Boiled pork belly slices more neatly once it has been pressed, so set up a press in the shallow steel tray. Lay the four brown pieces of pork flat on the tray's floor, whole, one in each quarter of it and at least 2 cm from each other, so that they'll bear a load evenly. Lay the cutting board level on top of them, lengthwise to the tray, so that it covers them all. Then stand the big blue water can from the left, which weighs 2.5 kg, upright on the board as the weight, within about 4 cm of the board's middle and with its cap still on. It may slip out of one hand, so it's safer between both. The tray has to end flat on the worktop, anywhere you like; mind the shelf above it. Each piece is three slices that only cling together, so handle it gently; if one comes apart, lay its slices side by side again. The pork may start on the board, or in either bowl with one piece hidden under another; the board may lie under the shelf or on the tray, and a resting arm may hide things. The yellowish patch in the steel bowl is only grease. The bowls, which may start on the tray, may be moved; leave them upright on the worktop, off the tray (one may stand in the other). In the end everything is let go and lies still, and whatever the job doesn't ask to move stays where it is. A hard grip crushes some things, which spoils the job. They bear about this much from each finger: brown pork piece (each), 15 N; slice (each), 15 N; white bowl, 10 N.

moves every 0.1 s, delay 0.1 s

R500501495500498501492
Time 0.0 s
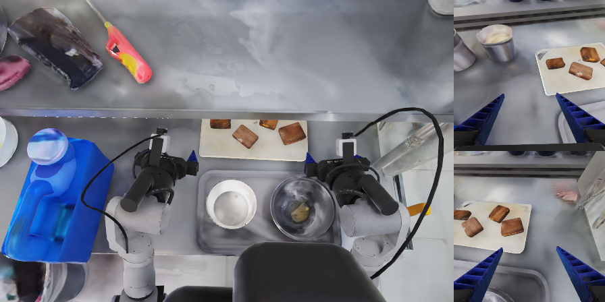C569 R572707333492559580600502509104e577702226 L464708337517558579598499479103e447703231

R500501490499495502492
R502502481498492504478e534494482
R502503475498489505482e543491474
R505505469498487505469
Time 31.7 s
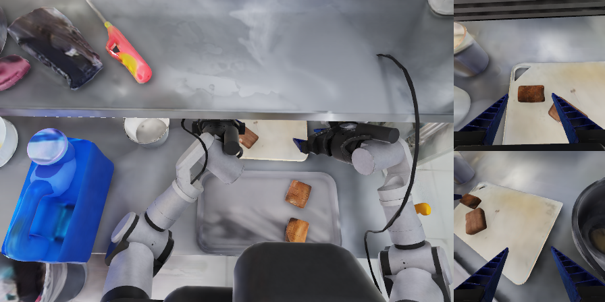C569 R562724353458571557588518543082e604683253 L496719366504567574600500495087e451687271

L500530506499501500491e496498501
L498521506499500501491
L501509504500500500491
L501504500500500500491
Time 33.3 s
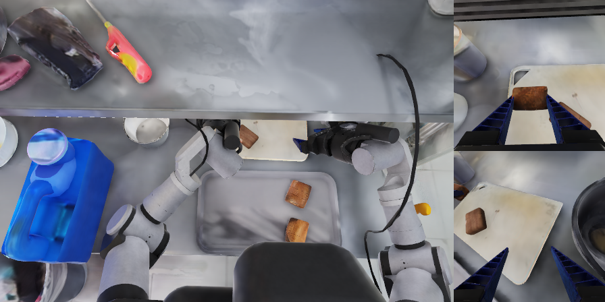C569 R562724353458571557588518543082e604683253 L496719368504568573600500495060e449683275

hold
hold
hold
L501498501
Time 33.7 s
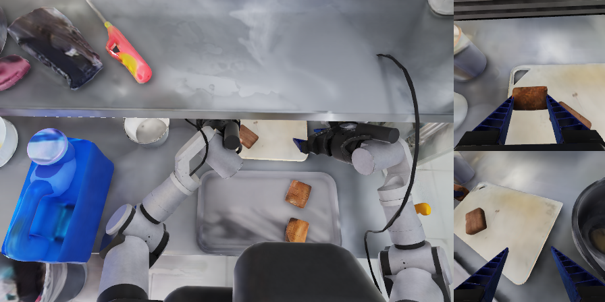C569 R562724353458571557588518543082e604683253 L496719368504568573600500495060e449683275

hold
hold
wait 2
L499499491499506498500
L498497481498511496500
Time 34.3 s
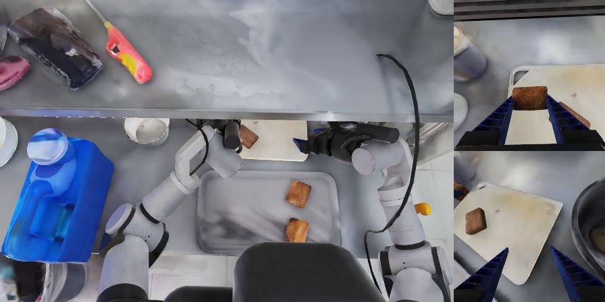C569 R562724353458571557588518543082e604683253 L497719368506568573600500492060e447683274

L503502472499511494500
L513507466502511493500
L521511456504511496500
L524511451506509498500
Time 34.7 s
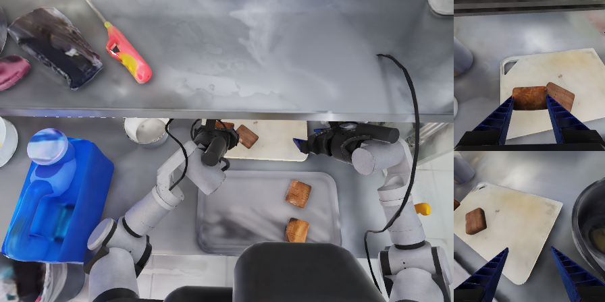C569 R562724353458571557588518543082e604683253 L500720353524566571596493474060e437688264

L527505446505508500500
L523501443504507503500
L519498442501507504500e503515471
L515499440498507504500e504512473
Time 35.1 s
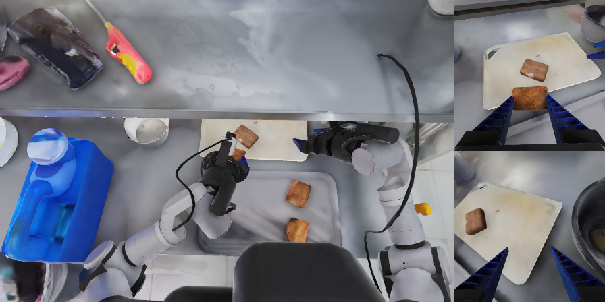C569 R562724353458571557588518543082e604683253 L508721333529562573594497465060e434694253

L509503448496507504500
L506510453494508503500
L502520471497505502500
L502529484499503501500
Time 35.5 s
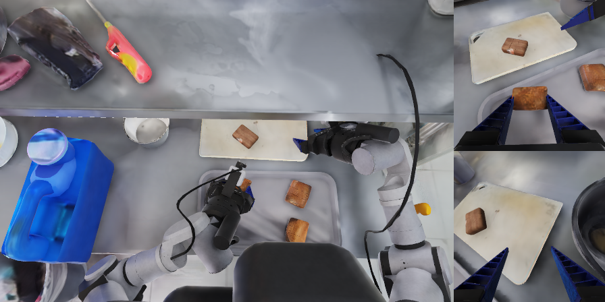C569 R562724353458571557588518543082e604683253 L511725313533567567589500455060e433697244

L500527493
L498519497
L499509500499500500520
L499505499499500500520
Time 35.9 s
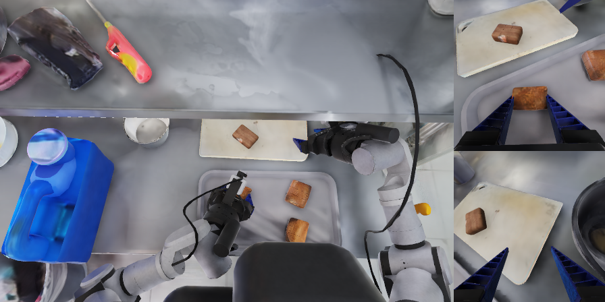C569 R562724353458571557588518543082e604683253 L511732311534568566589500454063e431697241

L498502500500499500512e502502495
L498501500
hold
hold
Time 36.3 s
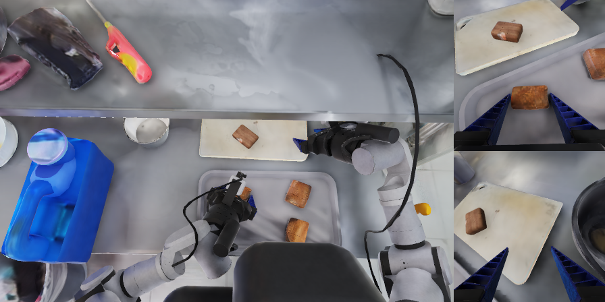C569 R562724353458571557588518543082e604683253 L511733311534568566589500454079e431697240

hold
L500490500501502500500
L500480500501503499500
L501469519503506498500
L502464536505509498500
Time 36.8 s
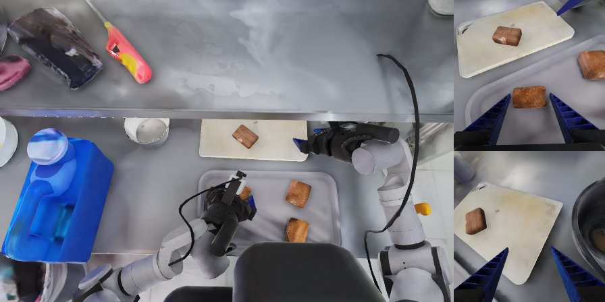C569 R562724353458571557588518543082e604683253 L511728311537567564587499451079e430696242

L500472556507508497508
L501486566506508497508
L497493567505507498509
L496492564505507498505
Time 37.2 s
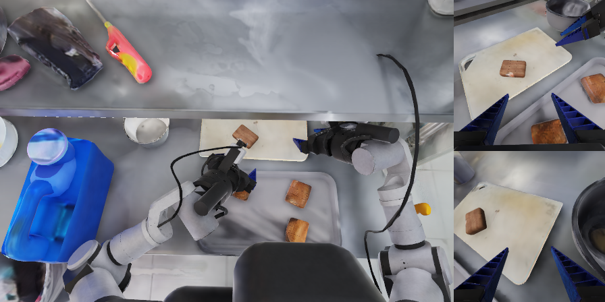C569 R562724353458571557588518543082e604683253 L514719336550560562578499438088e427688257

L496495547503505499505e504487522
L496496534502503500500e506493515
L501498515
L499498506
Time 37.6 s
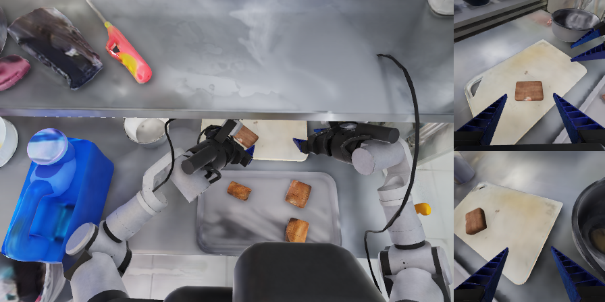C569 R562724353458571557588518543082e604683253 L513717351555558561574500433092e428683265

hold
hold
L503506502
L506513504
L508523507500500500495
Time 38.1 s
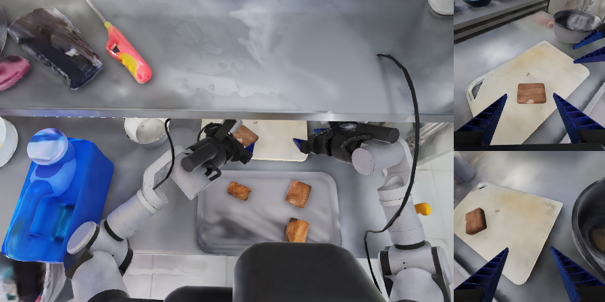C569 R562724353458571557588518543082e604683253 L514719351555557561574500433092e429684265

L509529509500500500495
L507525508500500500491
L505518506500500500491
L503508503500500501491
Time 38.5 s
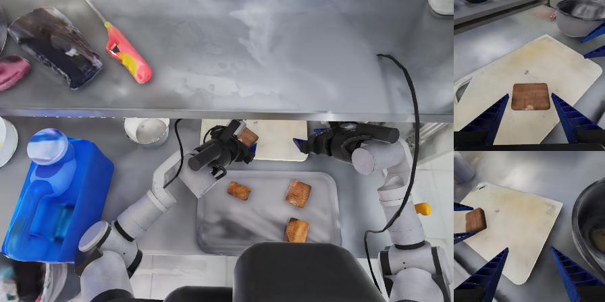C569 R562724353458571557588518543082e604683253 L517728354555557561574500433084e433686266

L501503500500500501491
L501500500500500500491
L501500500500500500491
L501501500500500500491
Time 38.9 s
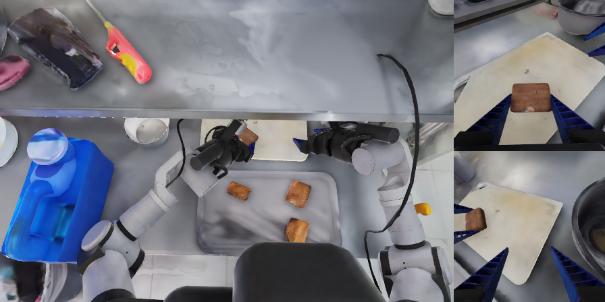C569 R562724353458571557588518543082e604683253 L518730355555557561575500433071e434686266

L501501500500500500491
L501489500500500500491
L501478500500500500491
L500470502501501499491
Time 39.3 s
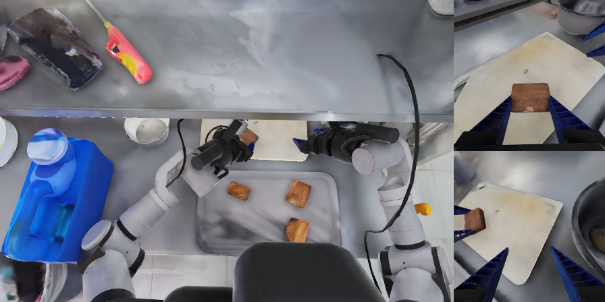C569 R562724353458571557588518543082e604683253 L518726354554558561575500433064e434685267

L500469502501500499491
L499481502501500500495
L501492501501500500495
L499499501501500500495
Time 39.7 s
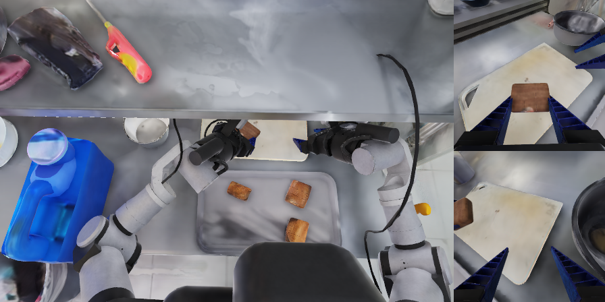C569 R562724353458571557588518543082e604683253 L518719355555557561574500433063e433683269

L500498500501500500506
hold
hold
hold
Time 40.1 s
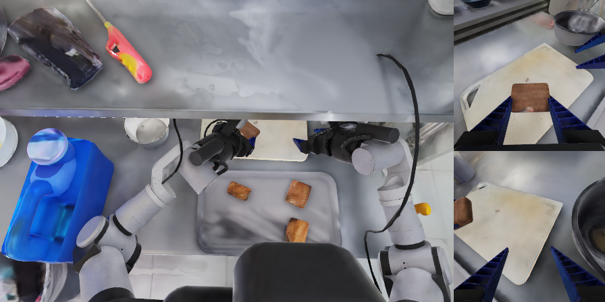C569 R562724353458571557588518543082e604683253 L518719355555557561574500433064e432684268

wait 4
L500501490501502498500
L500501480503504497500
L500504463503503497500
L504505451504501496500
L505506442503502496500
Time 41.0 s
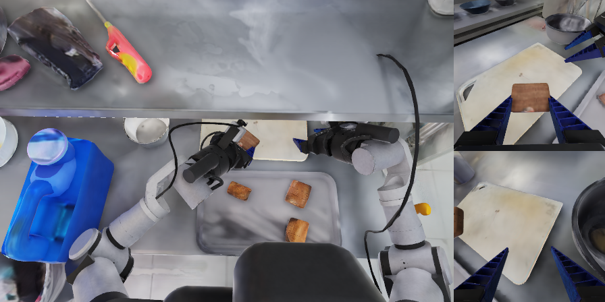C569 R562724353458571557588518543082e604683253 L517719345559552562573500431064e427687259

L503505438502504496500
L497499438502510497500
L492497438501514498500
L487495442501518500500e453463481
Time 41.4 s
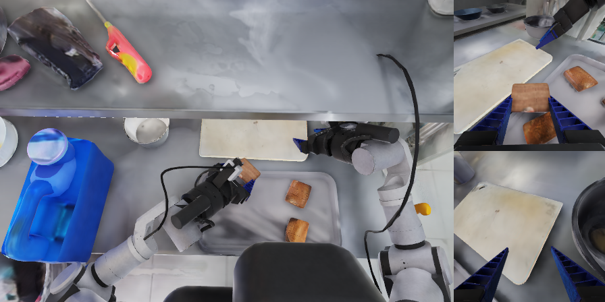C569 R562724353458571557588518543082e604683253 L515719317569546556563500423064e414685242

L486495442500523502500e450447496
L487498447499522505500
L491501450498520506500
L498509454497516506500
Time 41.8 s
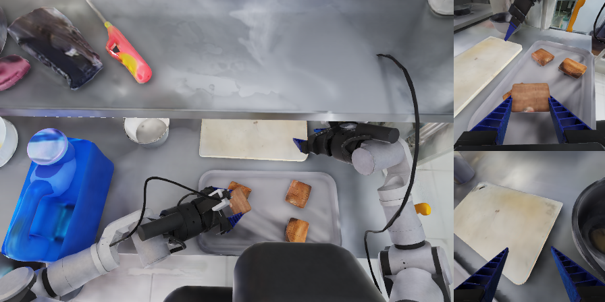C569 R562724353458571557588518543082e604683253 L510719296580550534539500408064e399670240

L501518460497511508500
L503526472498506505500
L502529484499503501500
L499527492
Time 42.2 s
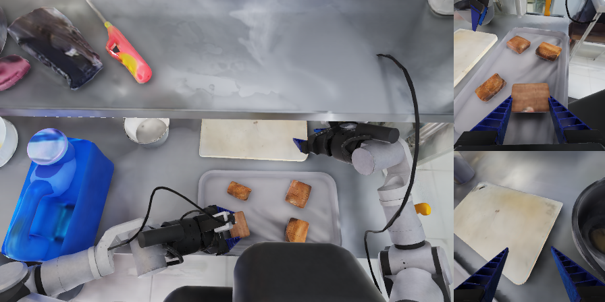C569 R562724353458571557588518543082e604683253 L510728282580557521525501403064e397665242

L499519498
L500509500500500500519
L500504500500500500519
L500502500500500500511
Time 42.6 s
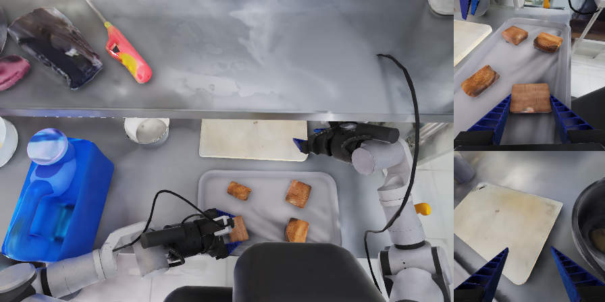C569 R562724353458571557588518543082e604683253 L509732281579557521525500403081e398667241

hold
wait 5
L500491500500497499500
L500482500499494499500
L498473510498488498500
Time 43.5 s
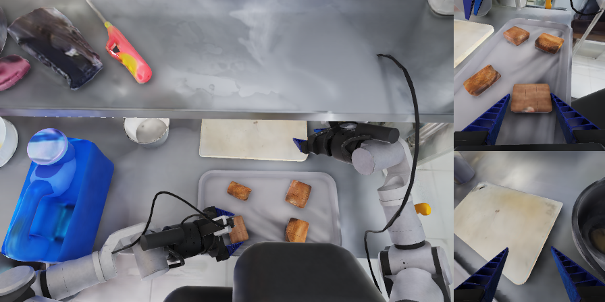C569 R562724353458571557588518543082e604683253 L509731282579557523528500404082e398668239

L494467522497483497500
L489479540497480496500
L486492555498478496500
L484502560498477497500
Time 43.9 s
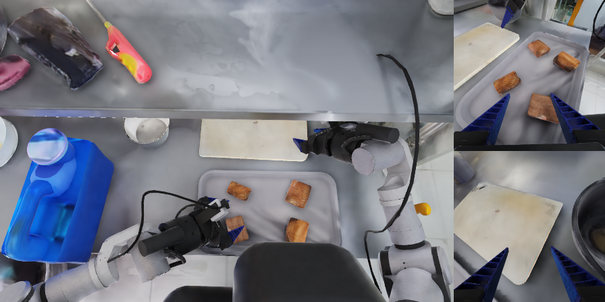C569 R562724353458571557588518543082e604683253 L507721294573555540552493415082e400673233

L485503560498477497500
L484503559498477497500
L484501559498478497500
L481501558498479496500
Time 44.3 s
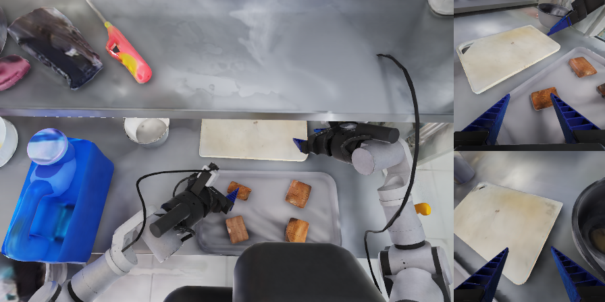C569 R562724353458571557588518543082e604683253 L501723319558554561577488437082e411686234

L477499559498480496500e530518518
L474500558496481496500
L474498560496482495500
L476498555497483496500
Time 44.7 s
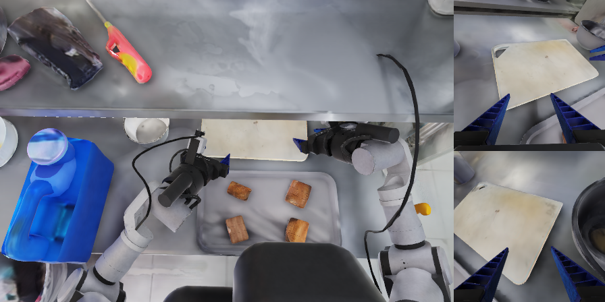C569 R562724353458571557588518543082e604683253 L492723346541554573591479465082e425693244

L479498550497484497500
L488500537498488498500
L494499528499490500500
L498501513499495500500
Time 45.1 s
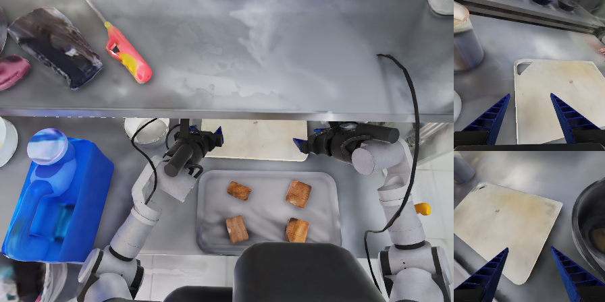C569 R562724353458571557588518543082e604683253 L487723362529556578595476482082e432693253

L499498504
L497500501
L498500501
L498500501
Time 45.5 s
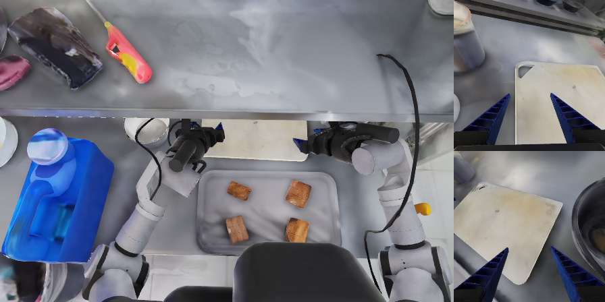C569 R562724353458571557588518543082e604683253 L487723364527556578596475485082e435693255

L498499501
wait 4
R498507499 L502507499
R496515499 L504514498
R494520498 L507520495
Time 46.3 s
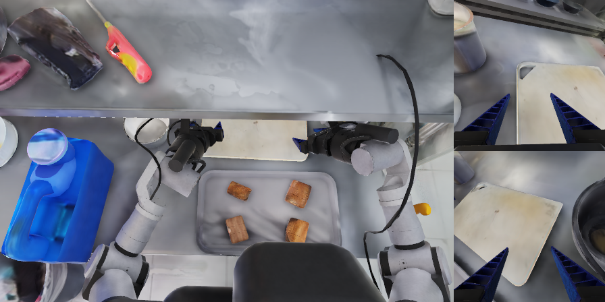C569 R561725354458570557588518544082e603683253 L487724364527555579596476485082e435694255

R495519499500501499500 L507521495
R495515499 L506517496
R495512498 L505513497
R495507499 L506507498
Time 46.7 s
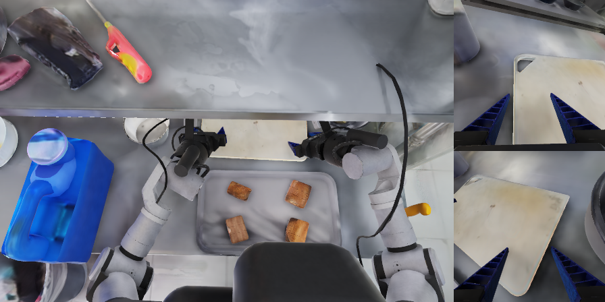C569 R559731353459570558589517543082e601685252 L489731363527556579596476485082e438695253

R493505499 L508505498
R492505498 L509504498
R492505497 L509502499
R492504497 L509500499
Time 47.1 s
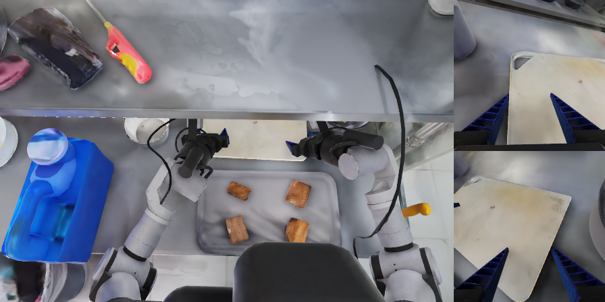C569 R558732354459570559589516542082e600686252 L491732363526556579596476485082e439696252

R491503496 L511499498
R490498495 L511493498
R490492495 L512487498e497496507
R489481497 L514476499e496495509
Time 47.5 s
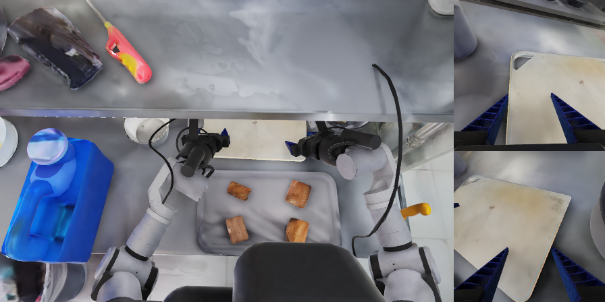C569 R557732354461571558590516541083e600686252 L490732363524557578596477487083e440696253

R488470500 L516466500
R488465503502498502500 L516463501502502498500
R488466503502498502500 L516465501502502497500
R488474502502498502500 L516472501502502497500
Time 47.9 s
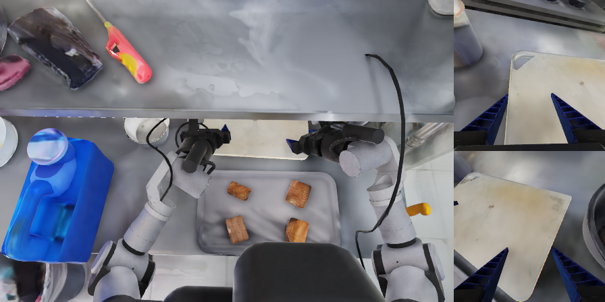C569 R557724353462573557590516541083e601684254 L490723362523559578597478488084e439694256

R487480501502497502500 L515478500502503497500
R488488499501498503500 L515485499502503497495
R488491500501498503500 L515489500503503497495
R488493500501498503500 L515491500502503497500
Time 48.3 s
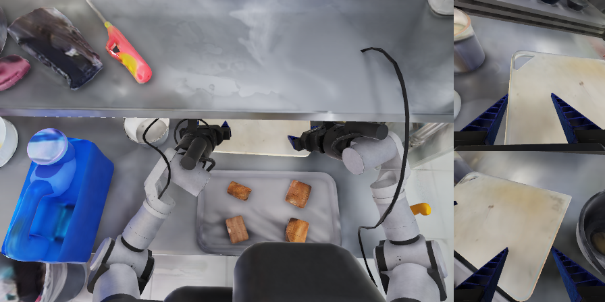C569 R557719353462573557590515541084e602682256 L491719363523558578597478488084e438693258

R487493500501498503500 L515492499502503497506
R487493500501498503500 L515492499502503498500
R487493500501498503500 L515492499502502498500
R487493500501498503500 L515492499502503497500
R488493500501498502500 L516493498501503497500
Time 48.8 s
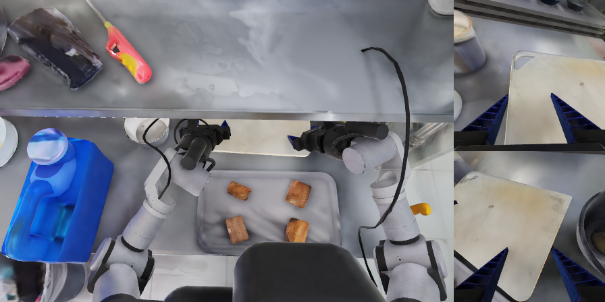C569 R557719353462573557590515541084e602682256 L490718363522558578597478489083e438693258

R488493500501498502500 L516493499502503497500
R488493500501498503500 L516493499502503497500
R488494500502498503500 L516493498502503497500
R488494500502498502500 L516493498501503497500
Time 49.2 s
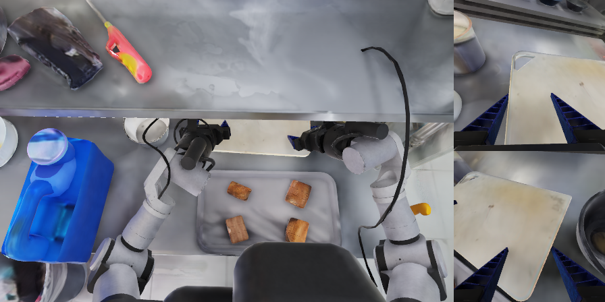C569 R557719353462573557590516541084e602682256 L490718363523558578597478488083e438693258

R488494500501498502500 L516493498501503497500
R487493500501497503500 L515493499501503498500
R487493500501497503500 L515492499502503498500
R488494500501498503500 L516492499502503497500
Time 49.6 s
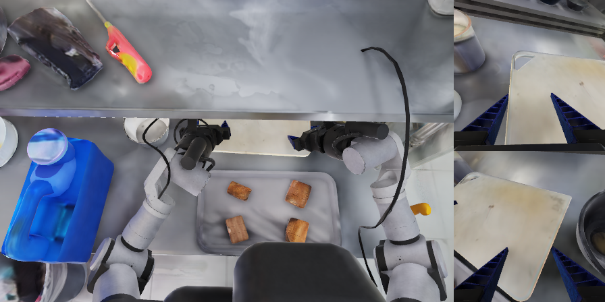C569 R557719353461573557590515541084e602682256 L490719363523558578597478488083e438693258

R489493493501498502500 L517492492502503497500
R490493486501498502500 L518492484502502497500
R492494476502497502500 L519494473501502497500
R494494469502498502500 L522494466501503497500
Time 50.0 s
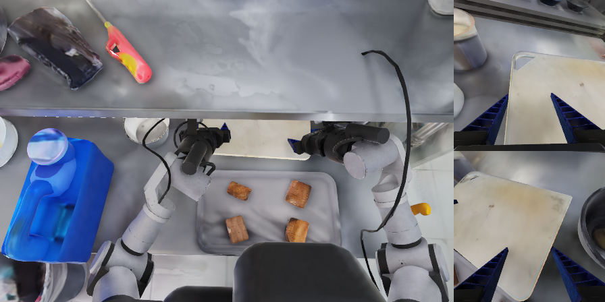C569 R557719348461572557590515542084e604684251 L491718358522558579597478489083e438695253

R495494460501498503500 L523494457502503497500
R496494455501497502500 L523493450502503497500
R496495450501495503500 L524493445496507494500
R496494448502494503500 L523491444492510490500
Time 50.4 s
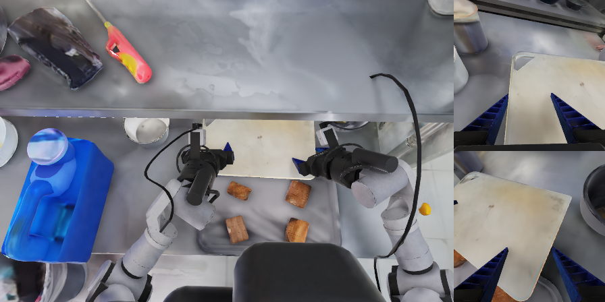C569 R559719333461573557589515542084e608686238 L492718341522559578597478489083e436698244

R496493447503493504500 L520487446488511488500
R495493447504491504500 L519486446485511487500
R495494446503491505500e504495443 L519484449483510486500
R495494445503491505506e500492441 L518485450481508487500
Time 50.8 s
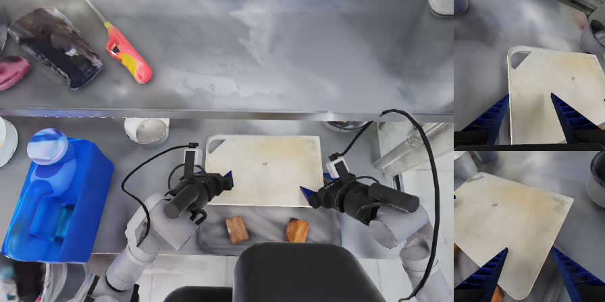C569 R563719308455571555585514551085e613683213 L495717316540573555591460486083e429697239

R494492448503492505500 L518486453482505489500
R495493449502493505500 L519487455483504491500
R494496455501494505500 L519492460487503493500
R493499462501496504500 L519495467492503494500e488494500
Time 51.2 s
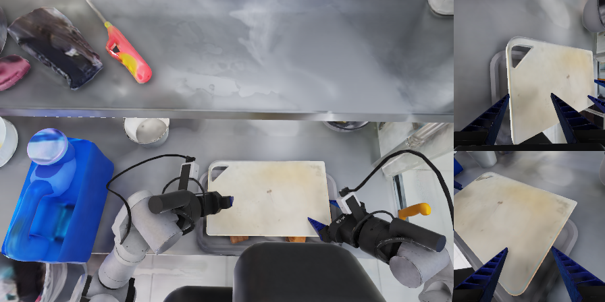C569 R565719291450568553580515558085e612678193 L496716299546581535588452496083e427695240

R490504478501497504500 L517502479496503495500e482491497
R487508491500498504500 L514508490500503496500
R487507497500498504500 L513507495501502496500
R487504497500498504500 L512504495500502496500e493496496
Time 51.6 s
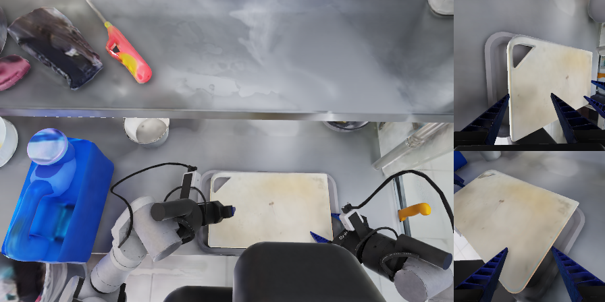C569 R566723284449568552579514559085e608675184 L497720293547583530587451498083e422693238

R489501497500498504500 L511501497500502496500e490494499
R491501497500498504500 L509500496500502496500
R496500497500499503500 L505498496501502496500
R500500497500499503500 L500498497500502497500
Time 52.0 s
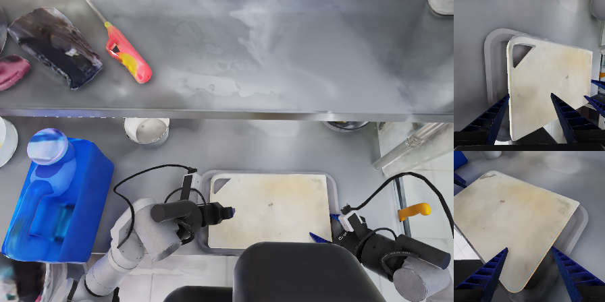C569 R566725283447567552579515560084e608675183 L497722293549582530586449497083e419691236

R504498498 L495497498
R509498499 L492497499
R508500500 L493499499
R504501500 L498500499500499500514
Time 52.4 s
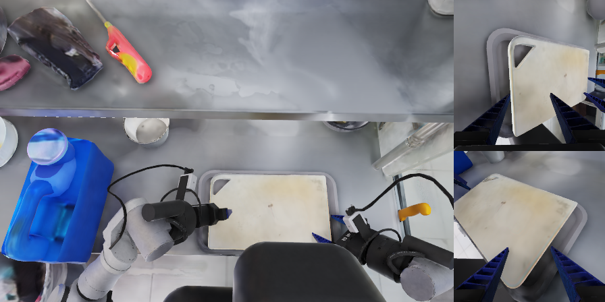C569 R568725283445565552578517561082e608674183 L495721293551581529585448496080e417690234

hold
L501500499500500499494
L501501499500500499487
L500501499500500500492
